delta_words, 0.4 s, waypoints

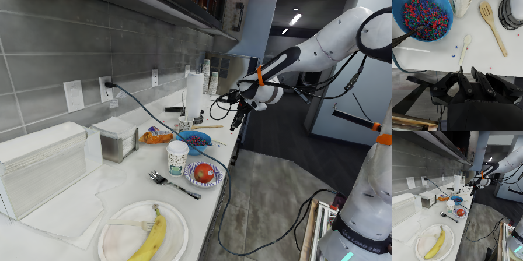R 237 369 928, -24 95 21, 22 -16 96, 32. Camera 484, 5 40 91, 99 -11 0

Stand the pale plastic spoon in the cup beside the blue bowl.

R right 6 down 50 near 6 tipnear 5 cw 16 tipleft 12 open 1
